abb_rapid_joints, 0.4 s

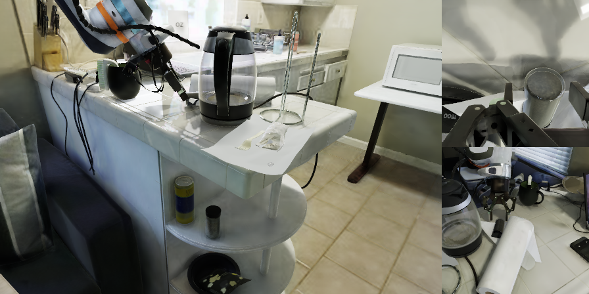R joints 27 27 -2 -97 -39 130 92, 684 221 38, 39 -36 -85, 68 74 -1, 61. Camera 44 -370 281, 74 51 -44, 58 -81 3
MoveAbsJ [27.1,27.4,-1.7,-97.1,-38.9,129.6,91.9], vmax, fine, tool0;
g_MoveTo 60.5;

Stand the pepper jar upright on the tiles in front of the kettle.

MoveAbsJ [26.6,29.5,-2.1,-95.9,-39.0,130.9,91.9], vmax, fine, tool0;
g_MoveTo 60.1;
